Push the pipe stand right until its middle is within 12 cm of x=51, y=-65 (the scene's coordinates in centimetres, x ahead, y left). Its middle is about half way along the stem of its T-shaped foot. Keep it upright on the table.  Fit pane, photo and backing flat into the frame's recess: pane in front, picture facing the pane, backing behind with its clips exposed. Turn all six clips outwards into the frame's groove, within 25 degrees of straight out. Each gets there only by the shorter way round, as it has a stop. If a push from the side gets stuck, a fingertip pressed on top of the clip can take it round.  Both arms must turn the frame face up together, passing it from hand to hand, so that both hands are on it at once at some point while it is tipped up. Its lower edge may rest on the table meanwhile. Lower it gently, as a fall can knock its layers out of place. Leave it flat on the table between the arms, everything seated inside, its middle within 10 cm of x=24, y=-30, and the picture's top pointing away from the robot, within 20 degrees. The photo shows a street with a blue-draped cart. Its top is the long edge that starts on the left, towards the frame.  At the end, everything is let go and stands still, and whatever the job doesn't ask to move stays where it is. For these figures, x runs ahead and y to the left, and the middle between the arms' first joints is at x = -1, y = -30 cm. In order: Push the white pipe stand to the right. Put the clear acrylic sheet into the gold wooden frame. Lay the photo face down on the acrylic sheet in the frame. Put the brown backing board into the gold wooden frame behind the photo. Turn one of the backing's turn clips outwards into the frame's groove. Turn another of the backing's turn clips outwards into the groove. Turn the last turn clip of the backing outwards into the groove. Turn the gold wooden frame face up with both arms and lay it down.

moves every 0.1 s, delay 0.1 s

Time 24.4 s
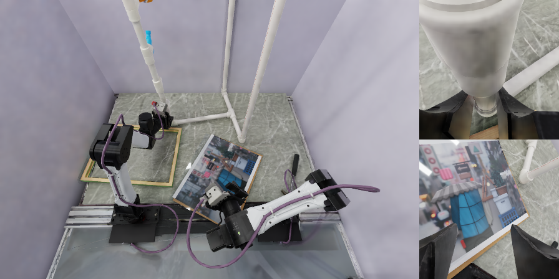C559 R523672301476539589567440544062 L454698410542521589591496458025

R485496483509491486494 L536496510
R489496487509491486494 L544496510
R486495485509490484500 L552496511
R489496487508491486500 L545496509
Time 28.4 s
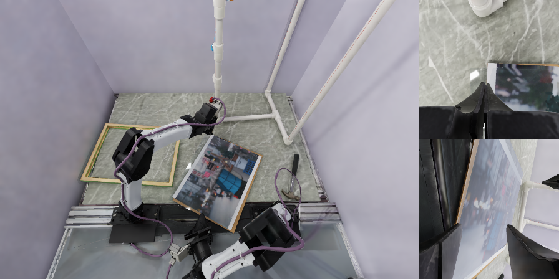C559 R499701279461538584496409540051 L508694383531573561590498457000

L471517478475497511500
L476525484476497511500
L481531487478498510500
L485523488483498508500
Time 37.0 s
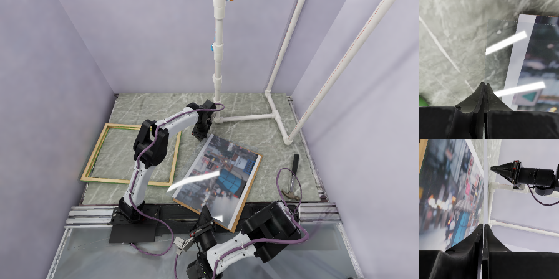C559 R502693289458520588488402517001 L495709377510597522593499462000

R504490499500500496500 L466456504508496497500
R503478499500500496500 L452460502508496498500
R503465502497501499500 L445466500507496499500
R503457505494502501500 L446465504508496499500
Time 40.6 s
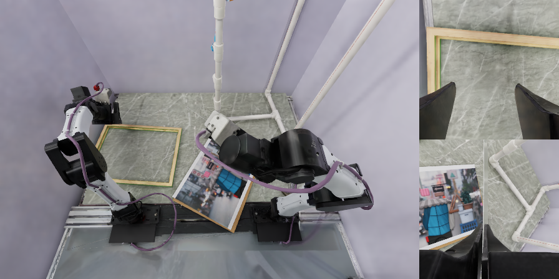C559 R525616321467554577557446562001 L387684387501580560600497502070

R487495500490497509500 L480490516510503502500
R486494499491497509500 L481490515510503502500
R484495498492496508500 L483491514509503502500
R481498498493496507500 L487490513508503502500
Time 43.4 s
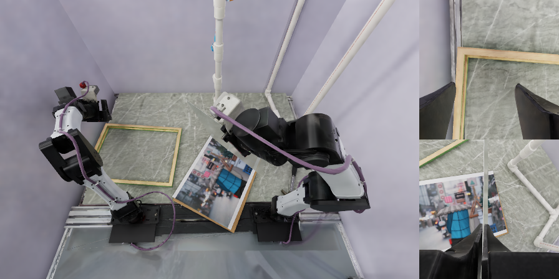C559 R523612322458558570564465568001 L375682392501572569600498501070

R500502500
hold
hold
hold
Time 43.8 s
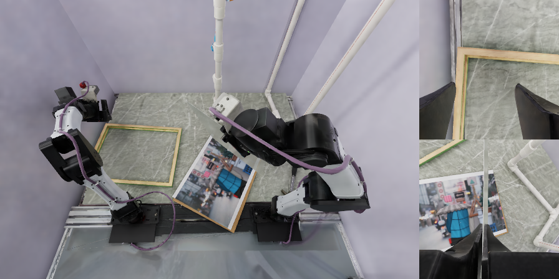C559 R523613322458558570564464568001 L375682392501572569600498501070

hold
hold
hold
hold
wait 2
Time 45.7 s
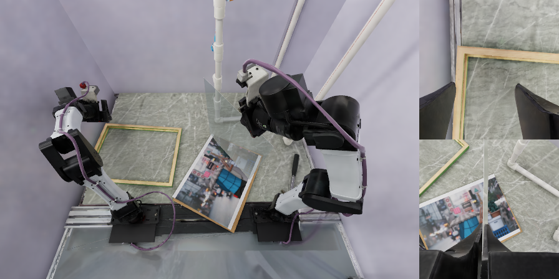C559 R530607332458557571581488557001 L375682392501573569600498501070

R481499510483507527500
R475500512485508529500
R473500513486509530500
R470501512488510532500
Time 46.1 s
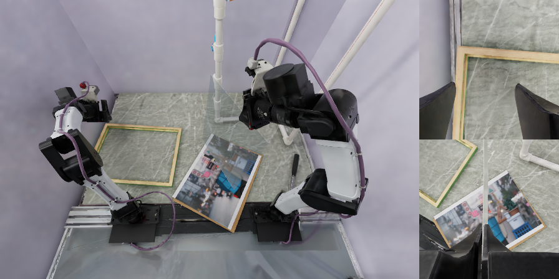C559 R528610336457561567588510547001 L375682392501573569600498501070

R468498513490511533500
R463501514491511534500
R458503516492512535500
R454507516493512534500
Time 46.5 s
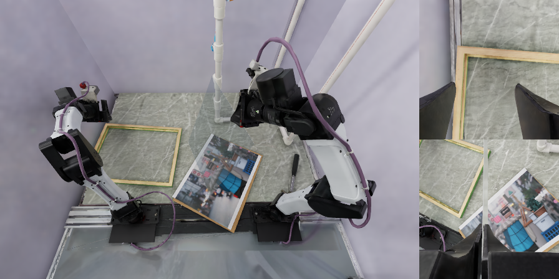C559 R522616339454560566589532533001 L375682392501573569600498501070

R452509515494511534500
R457502512497509530500
R457501510499508529500
R458501509500508528500
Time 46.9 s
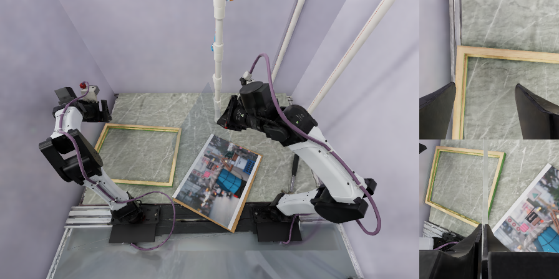C559 R512626343451556567584551519001 L375682392501573569600498501070

R457506508499508528500
R467500506500506523500
R466500506500506523500
R465501506500506523500
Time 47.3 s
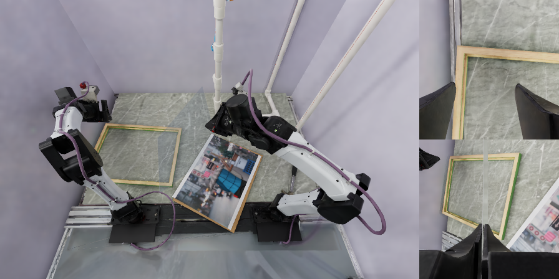C559 R502633345449551569577562511001 L375682392501573569600498501070

R460512505499506524500
R467509502499504520500
R465510504499504520500
R463510505500504520500
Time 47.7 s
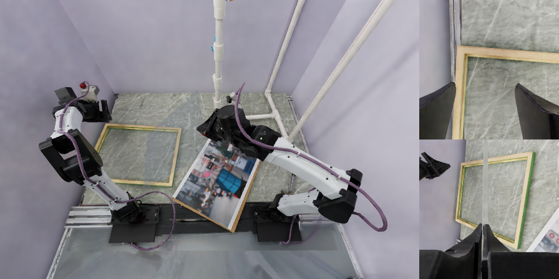C559 R494639346447546571570571506001 L375682392501573569600498501070

R459518504499504521500
R466516502499502517500
R466515502499502517500
R465511502500503519500
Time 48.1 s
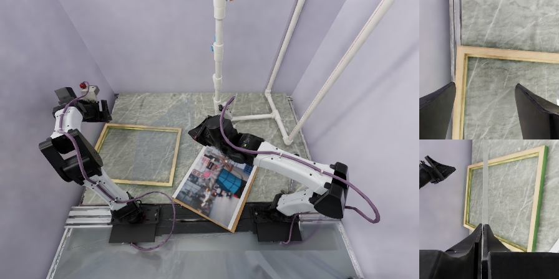C559 R485648347446542573564577503001 L375682392501573569600498501070

R461515501500503521500
R467514499499502517500
R468517499499502517500
R468513500499502518500
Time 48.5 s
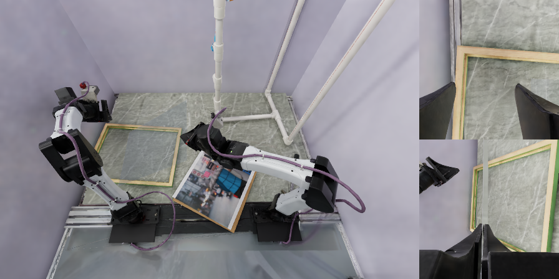C559 R476656347445538574557582501001 L375682392501573569600498501070

R464516499499502520500
R470514497499501517500
R471515497499501517500
R473510497500501517500
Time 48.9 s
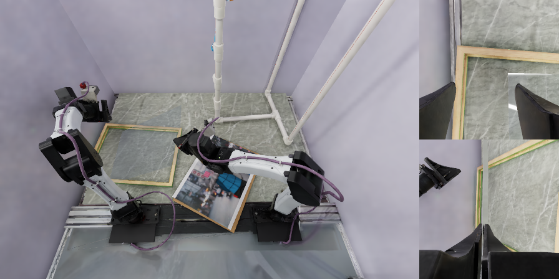C559 R468664348444534575550586499001 L375682392501573569600498501070

R473509497500501517500
R475512496499500515500
R480509495499500514500
R484504496499500513500
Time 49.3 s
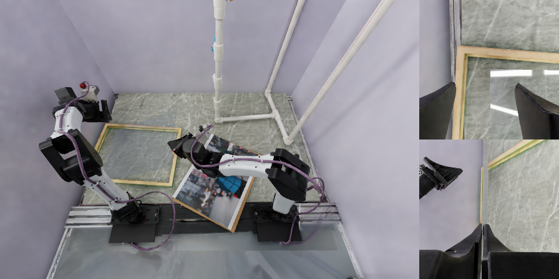C559 R461671348443530576544590498001 L375682392501573569600498501070

R486500496499500513500
R488500495499499512500
R489500494499499511500
R489500494499498510500
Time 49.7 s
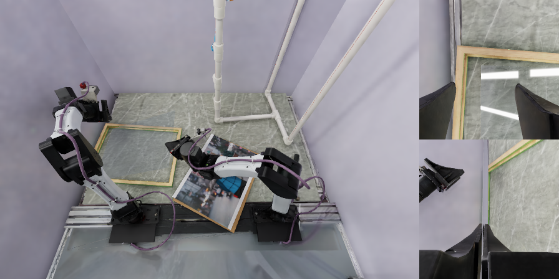C559 R458673349442527577539592497001 L375682392501573569600498501070

R489500494499498509500
R489501494499498509500
R491499494499498508500
R492495494499498508500
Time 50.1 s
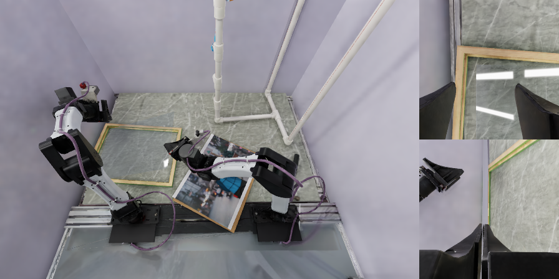C559 R456676349442526577538593497001 L375682392501573569600498501070

R494492494499498508500
R495490494500498508500
R495491494500498508500
R495491494499498508500
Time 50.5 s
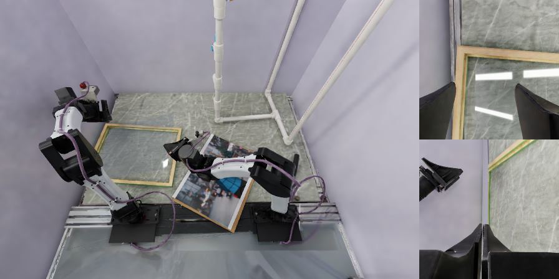C559 R455676349442526577537593497001 L375682392501573569600498501070

R495493494499498507500
R497498495499498504500
R499501496
R500504497
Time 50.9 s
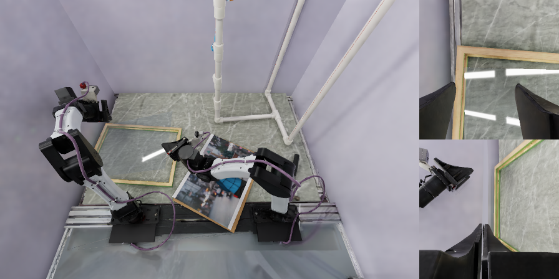C559 R454673348440521577530595497001 L375682392501573569600498501070

R500504498
R499502499
hold
hold
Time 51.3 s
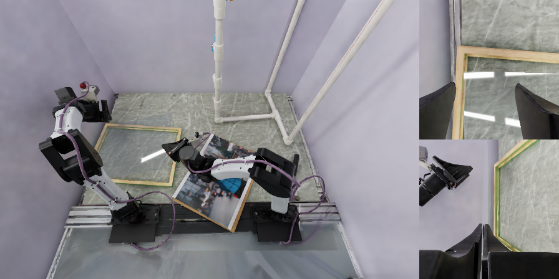C559 R454674347439522576530595497001 L375682392501573569600498501070

hold
hold
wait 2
R500512506500504499500
R500523510500506499500
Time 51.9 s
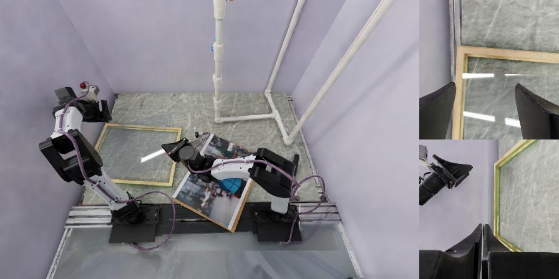C559 R454674347439522576530595497001 L375682392501573569600498501070

R498532511500506500500
R496533510501505501500
R496525508501504503500
R498523507502504501500
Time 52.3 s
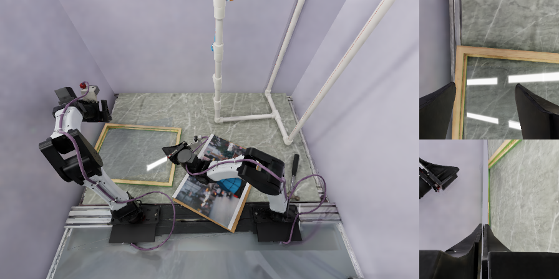C559 R452684349441524577531595495001 L375682392501573569600498501070

R500522506502503498500
R502521505501503497500
R503517504501503495500
R504514504501503494500
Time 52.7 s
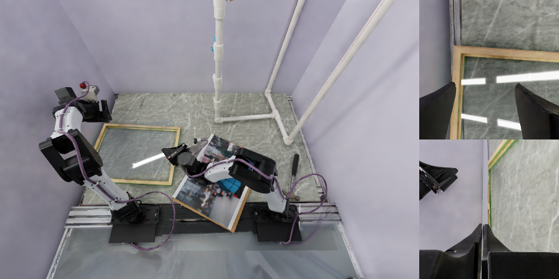C559 R451688349440521577527596495001 L375682392501573569600498501070

R505514505501504494500
R506515506502504495500
R507515507502505495500
R508515508502506495500
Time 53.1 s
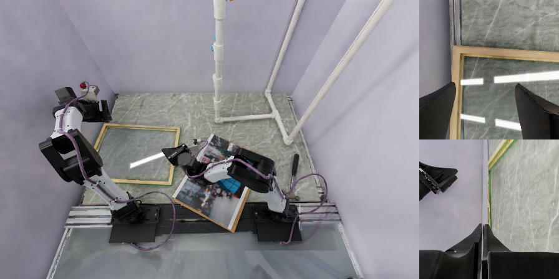C559 R450689350440520578526597495001 L375682392501573569600498501070

R507512507503505494500
R506511506505504493500
R505515501504503495500
R505519496504503496500
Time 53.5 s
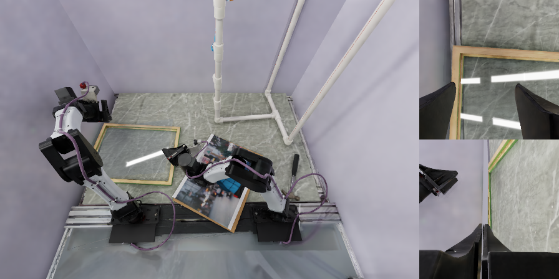C559 R450690350441519579525597495001 L375682392501573569600498501070

R505520495503503497500
R505520493502503497500
R505520493501502497500
R505520493501502497500
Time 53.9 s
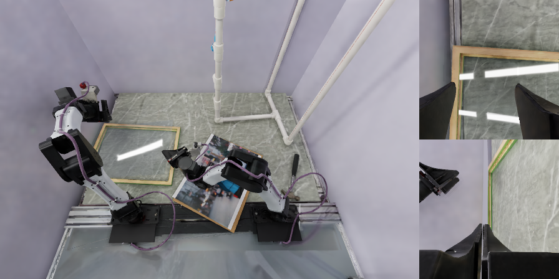C559 R450691349442516580522598497001 L375682392501573569600498501070

R505520492501502497500
R504518493500501496500
R502515495500502496500
R499511498499502495500
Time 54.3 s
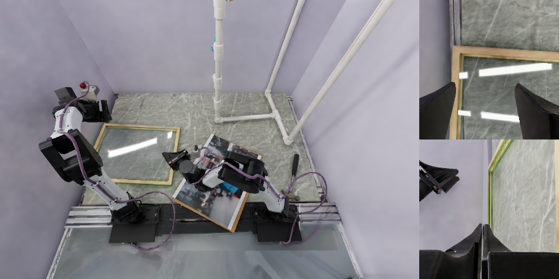C559 R450694347442514580519598497001 L375682392501573569600498501070

R499511499499502495500
R499510500499502495500
R500510500500501495500
R500510500500501495500
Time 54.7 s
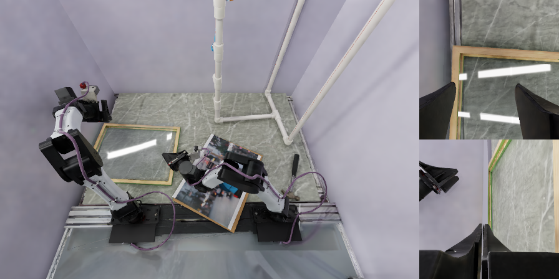C559 R450694347442514580519598497001 L375682392501573569600498501070

R500509501500501494500
R500509501500501494500
R500509501500501495500
R500509501500501495500
R501509500500501495500
